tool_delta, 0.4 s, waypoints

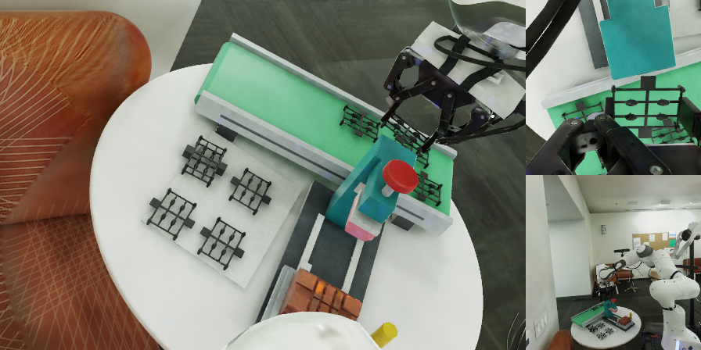R 453 547 675, -2 100 -5, -84 1 54, 62. Camera 702, 30 69 66, 92 -40 0

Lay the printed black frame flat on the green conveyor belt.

R465516532500494481459
